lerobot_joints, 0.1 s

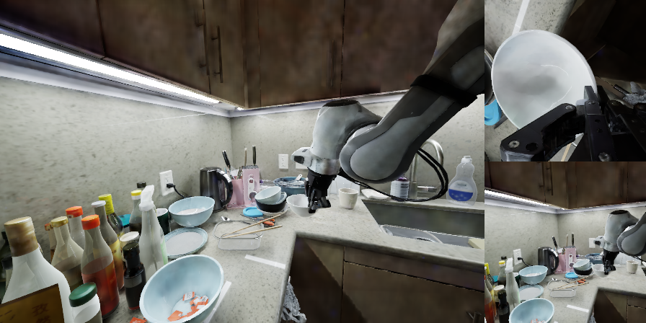R joints 10 0 -19 -141 -27 160 -40, 547 -88 320, 32 -22 -92, -77 51 -38, 5. Camera 261 405 571, 79 -59 -15, -60 -80 -5
{"j1.pos": 10.2, "j2.pos": 0.0, "j3.pos": -18.8, "j4.pos": -141.5, "j5.pos": -27.5, "j6.pos": 160.0, "j7.pos": -39.8, "grip.pos": 6}

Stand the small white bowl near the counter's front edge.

{"j1.pos": 11.9, "j2.pos": -5.2, "j3.pos": -15.6, "j4.pos": -144.4, "j5.pos": -33.1, "j6.pos": 156.9, "j7.pos": -30.3, "grip.pos": 0}
